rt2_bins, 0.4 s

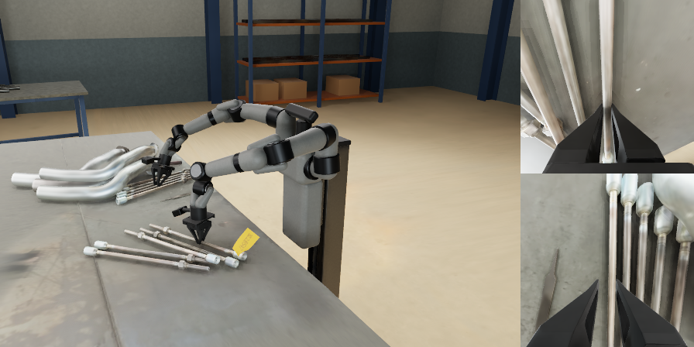R 473 -512 44, 40 15 -90, 35 -94 0, 26. L 477 46 22, 0 1 -100, -88 -48 -1, 12. Base. Camera 947 1416 795, -43 -83 -34, -89 46 0

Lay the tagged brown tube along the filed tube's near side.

0 129 128 128 128 128 128 180 127 128 126 127 128 128 255 128 128 128
